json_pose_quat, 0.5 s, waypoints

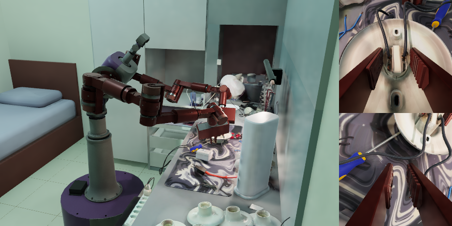R 708 -180 61, 8 55 -83, 96 19 21, 17. L 751 -62 56, -8 -71 -70, -99 11 0, 34. Base. Camera 621 -1657 754, -10 93 -34, 99 10 0
{"right": {"position": [0.708, -0.180, 0.061], "rotation": [0.144, -0.587, -0.756, -0.251], "gripper": 0.017}, "left": {"position": [0.751, -0.062, 0.056], "rotation": [0.287, 0.617, -0.687, 0.256], "gripper": 0.034}, "base": [0.000, 0.000, 0.000]}

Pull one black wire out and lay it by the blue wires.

{"right": {"position": [0.708, -0.180, 0.073], "rotation": [0.144, -0.590, -0.755, -0.248], "gripper": 0.016}, "left": {"position": [0.752, -0.059, 0.056], "rotation": [0.282, 0.619, -0.687, 0.255], "gripper": 0.000}}
